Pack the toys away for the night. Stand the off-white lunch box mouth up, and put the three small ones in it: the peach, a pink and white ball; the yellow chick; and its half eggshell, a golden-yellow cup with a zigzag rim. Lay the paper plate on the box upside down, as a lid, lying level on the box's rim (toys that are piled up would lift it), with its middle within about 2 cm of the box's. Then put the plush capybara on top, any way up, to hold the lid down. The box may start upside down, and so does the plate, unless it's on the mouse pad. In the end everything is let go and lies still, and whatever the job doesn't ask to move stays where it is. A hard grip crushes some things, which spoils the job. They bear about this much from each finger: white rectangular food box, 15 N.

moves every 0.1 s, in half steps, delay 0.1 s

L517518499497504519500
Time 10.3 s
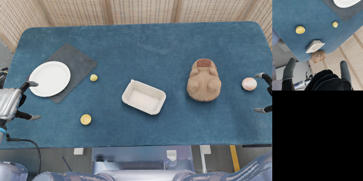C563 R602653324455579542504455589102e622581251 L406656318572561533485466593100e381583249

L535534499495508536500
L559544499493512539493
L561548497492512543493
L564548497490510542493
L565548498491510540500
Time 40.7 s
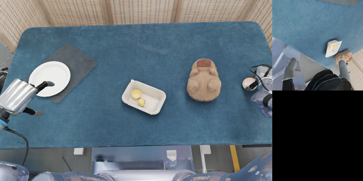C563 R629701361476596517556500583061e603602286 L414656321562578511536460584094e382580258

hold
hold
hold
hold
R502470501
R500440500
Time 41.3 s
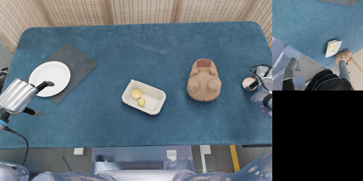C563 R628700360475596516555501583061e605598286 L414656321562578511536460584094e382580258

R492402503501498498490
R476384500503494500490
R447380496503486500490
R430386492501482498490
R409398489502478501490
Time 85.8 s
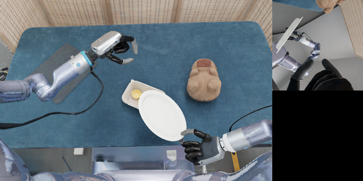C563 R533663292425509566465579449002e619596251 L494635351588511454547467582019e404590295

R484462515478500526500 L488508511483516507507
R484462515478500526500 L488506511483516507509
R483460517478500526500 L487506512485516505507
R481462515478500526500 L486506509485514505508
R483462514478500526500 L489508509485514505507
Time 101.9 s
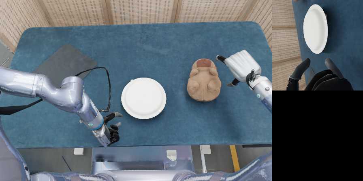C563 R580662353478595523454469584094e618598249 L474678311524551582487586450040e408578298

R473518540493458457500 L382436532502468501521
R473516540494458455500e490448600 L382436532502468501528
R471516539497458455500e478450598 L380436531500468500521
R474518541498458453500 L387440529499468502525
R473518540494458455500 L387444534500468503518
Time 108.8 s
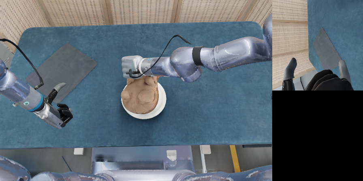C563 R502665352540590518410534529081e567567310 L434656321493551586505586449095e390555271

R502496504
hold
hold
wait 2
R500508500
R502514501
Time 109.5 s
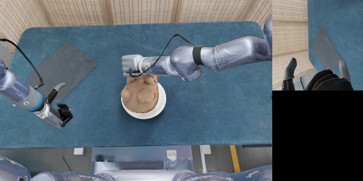C563 R502664353540590519410533529081e568568310 L434656321493551586505586449095e390555271

R504520501502502501490
R503520503
R503520500
R502518501
R502512501500500500524
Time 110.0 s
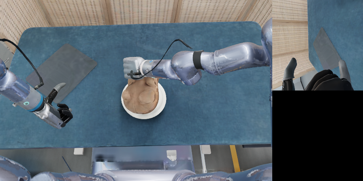C563 R503669354539590519411533531080e569572310 L434656321493551586505586449095e390555271

R500506500500500500525
R500504497500500500521
R500504497498500499505
R498504496
R497502497
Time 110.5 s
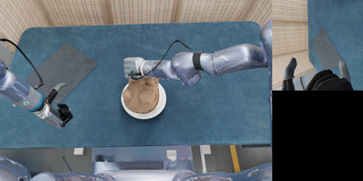C563 R503669354540590519411533531093e569572310 L434656321493551586505586449095e390555271

hold
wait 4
R491474498
R481448497
R478422516
R486416531
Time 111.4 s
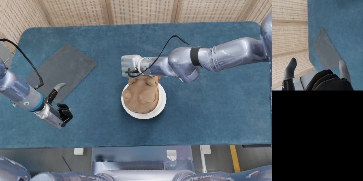C563 R500661354540590518411534530093e566565310 L434656321493551586505586449095e390555271

R516436564
R540464582
R546486572
R529490549
R510496522
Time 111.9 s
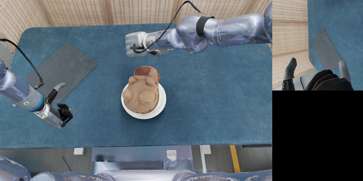C563 R506652370540590518411533531093e562555307 L434656321493551586505586449095e390555271

R503500505
R498502496
hold
hold
hold
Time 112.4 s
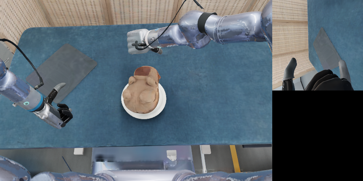C563 R507652370540590518411533531094e562555307 L434656321493551586505586449095e390555271

hold
hold
hold
hold
hold
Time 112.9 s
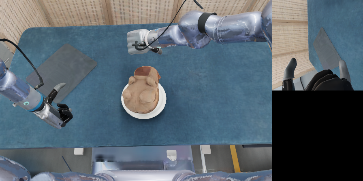C563 R507652370540590518411533531094e562555307 L434656321493551586505586449095e390555271

hold
hold
hold
hold
hold
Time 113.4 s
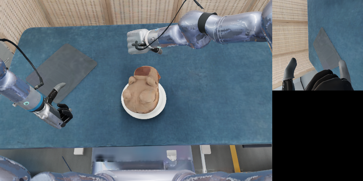C563 R507652370540590518411533531094e562555307 L434656321493551586505586449095e390555271

done
